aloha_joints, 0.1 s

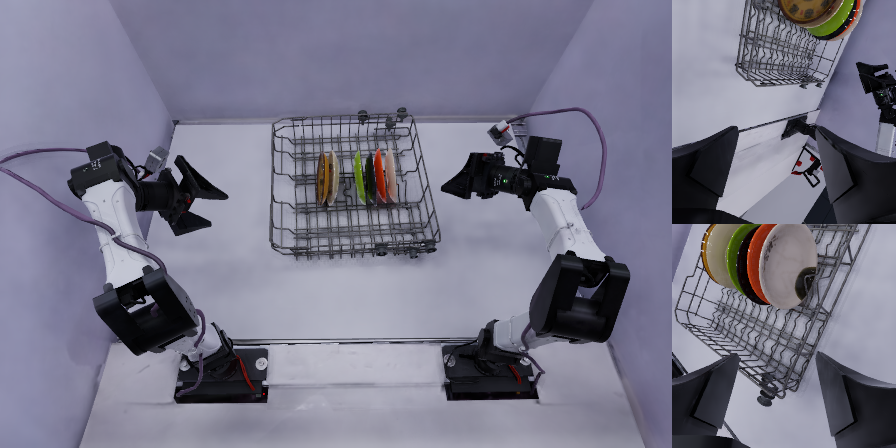R joints -12 83 64 -26 -50 -3, 366 -245 199, 59 66 -46, 43 -74 -51, 79. L joints 28 84 86 -81 48 -9, 270 303 259, 45 -61 -66, 33 -57 75, 80. Camera -174 53 953, 50 -1 -87, -2 -100 0
[0.483, 1.471, 1.502, -1.416, 0.834, -0.159, 0.95, -0.210, 1.453, 1.113, -0.450, -0.874, -0.056, 0.94]

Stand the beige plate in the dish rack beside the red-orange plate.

[0.483, 1.471, 1.502, -1.416, 0.834, -0.159, 0.95, -0.215, 1.420, 1.127, -0.470, -0.894, -0.073, 0.95]
